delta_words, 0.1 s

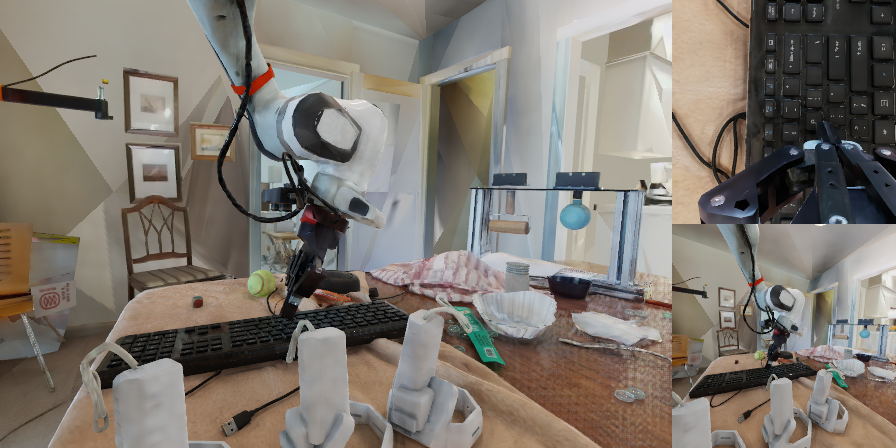R -70 186 545, -34 92 -17, -35 4 94, 0. Camera 246, 0 9 100, 100 -2 0

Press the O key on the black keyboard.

R left 2 up 3 near 5 tipright 2 close 1
